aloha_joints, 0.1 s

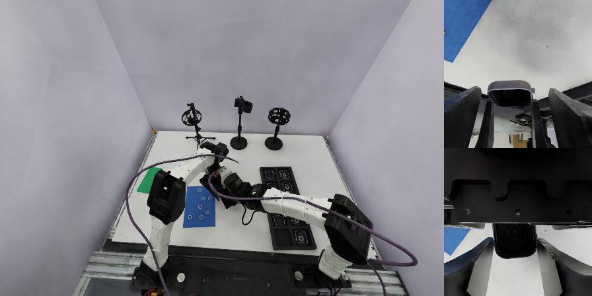R joints 52 100 67 -15 9 10, 286 39 95, 53 44 -72, 64 -77 -1, 44. L joints -30 124 106 -76 10 -69, 310 56 83, -14 -11 -99, 63 -77 -1, 70. Camera -77 43 832, 66 2 -75, 0 -100 -3
[-0.530, 2.168, 1.859, -1.331, 0.169, -1.209, 0.79, 0.913, 1.749, 1.176, -0.256, 0.158, 0.178, 0.49]

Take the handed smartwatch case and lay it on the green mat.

[-0.536, 2.161, 1.854, -1.328, 0.155, -1.216, 0.80, 0.913, 1.749, 1.176, -0.256, 0.158, 0.178, 0.00]
